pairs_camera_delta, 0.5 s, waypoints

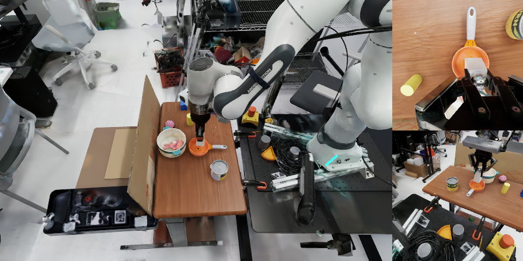R 17 22 909, 1 63 77, -5 77 -63, 29. Camera 824, 0 -63 -78

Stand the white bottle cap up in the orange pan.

position x=-5 y=+0 z=+3 rotation rx=+0.6 ry=+0.2 rz=+0.4 grip=-29
